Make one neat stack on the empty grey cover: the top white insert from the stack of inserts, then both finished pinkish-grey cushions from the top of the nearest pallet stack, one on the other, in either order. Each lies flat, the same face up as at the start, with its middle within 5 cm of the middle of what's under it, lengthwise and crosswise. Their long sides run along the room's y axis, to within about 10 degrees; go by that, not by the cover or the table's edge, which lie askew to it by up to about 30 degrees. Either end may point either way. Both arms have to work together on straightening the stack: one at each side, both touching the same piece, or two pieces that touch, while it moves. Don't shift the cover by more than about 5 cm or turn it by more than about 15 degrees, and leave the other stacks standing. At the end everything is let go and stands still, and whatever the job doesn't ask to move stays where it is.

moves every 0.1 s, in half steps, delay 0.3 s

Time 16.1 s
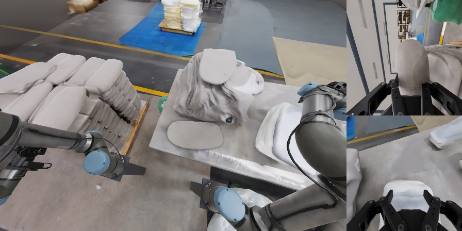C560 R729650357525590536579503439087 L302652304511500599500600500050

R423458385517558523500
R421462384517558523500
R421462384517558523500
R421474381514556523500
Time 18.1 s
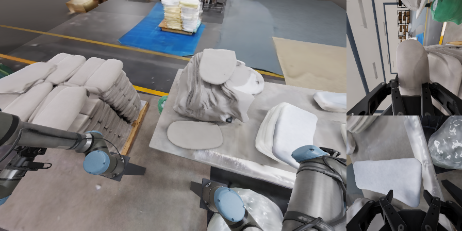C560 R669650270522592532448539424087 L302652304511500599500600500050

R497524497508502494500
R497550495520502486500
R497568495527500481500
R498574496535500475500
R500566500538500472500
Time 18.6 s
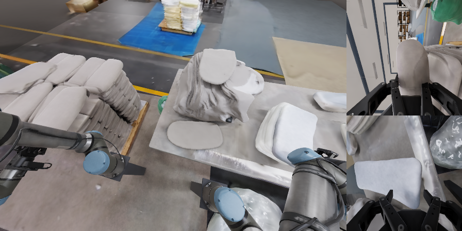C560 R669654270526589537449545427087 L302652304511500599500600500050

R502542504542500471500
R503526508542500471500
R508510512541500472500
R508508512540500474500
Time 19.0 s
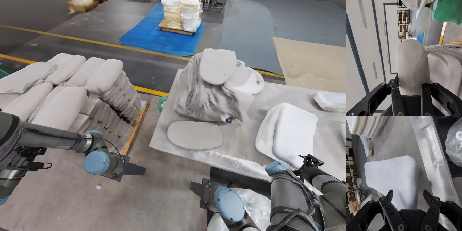C560 R669667270542568560461573443087 L302652304511500599500600500050

R511506515537500477500
R512506516533500478500
R514504520531500480500
R515500522531500480500
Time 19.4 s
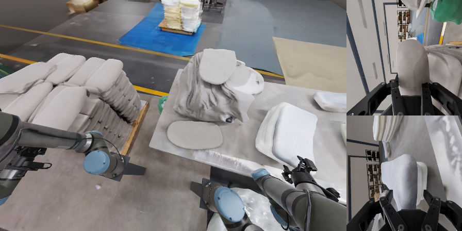C560 R671667272551546573474589462087 L302652304511500599500600500050

R512502516525500484500
R509502511516500488500
R504502504507500495460
R503500503501500499460
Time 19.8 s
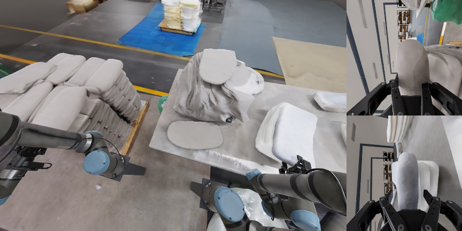C560 R673668276555524580486597480087 L302652304511500599500600500050

R501500501500500500460
R501500501500500500460
R500500500500500500460
R501500501500500500460
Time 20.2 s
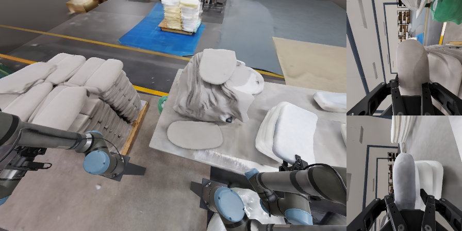C560 R674668276556521580488598482057 L302652304511500599500600500050

R500500500500500500460
R500500500500500500460
hold
hold
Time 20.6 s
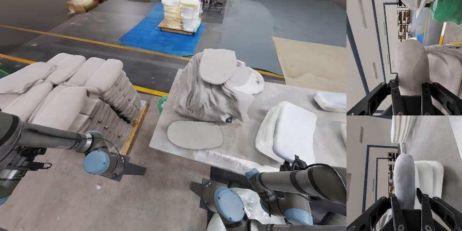C560 R674668276556521580488598483052 L302652304511500599500600500050

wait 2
R500490500
R500478500
R500448500
R500424500
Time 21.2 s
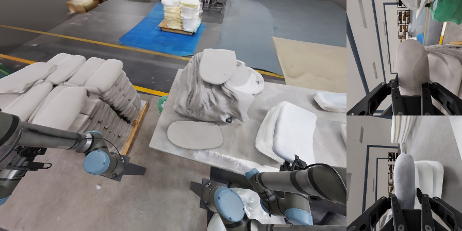C560 R674667276556521580488598483051 L302652304511500599500600500050

R497394497499498501490
R494380495496496502460
R489382488496492502460
R488398484496490502460
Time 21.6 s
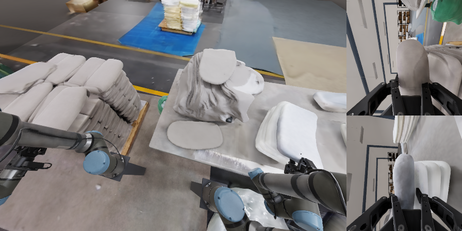C560 R674656276555522580487598482048 L302652304511500599500600500050

R491432486496492502460
R494452489497494500460
R498480496
R500490497
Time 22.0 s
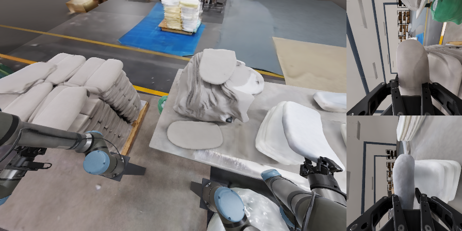C560 R672636274550526583486597478045 L302652304511500599500600500050

hold
hold
hold
R498496487500496500490 L504498504500502500490
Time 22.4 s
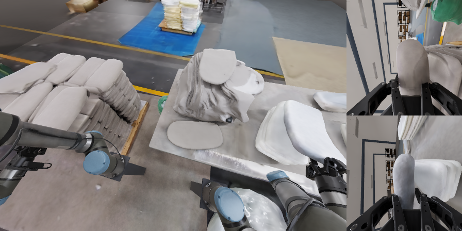C560 R671634273549526583487597478045 L302652305512500599500600500050

R494494473500494500490 L506498508500506500490
R485488436500486500490 L512498519500512500490
R476482409499480499490 L516500525500518500490
R473476390499476499490 L523500537501526499490
R471476394499474499490 L528500544501534499490
R477480412500478500490 L536500556500542500490
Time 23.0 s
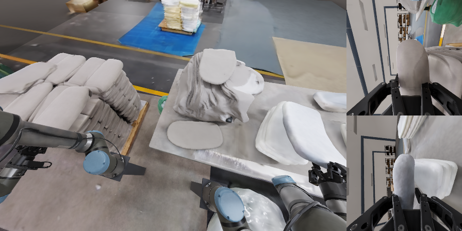C560 R669633263543526586488596476045 L304652307518500598500600500050

R480482426500482500490 L540500560500546500490
R486486444500488500490 L543500566500550500490
R486486450500488497490 L543500566500550500490
R488488460500488497490 L544500568500550500490
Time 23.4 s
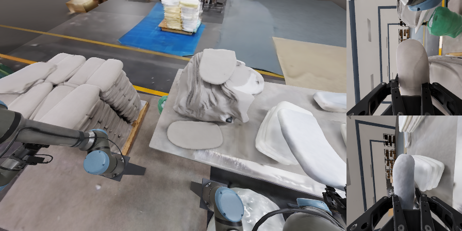C560 R664630246529527592491596474045 L310652317542500591500600500050

R486488461500488497490 L545500567499550499490
R487488467500486500490 L548500567499550499490
R484488467500484500490 L551500567500552500490
R481490470499476499490 L556500563501550499490
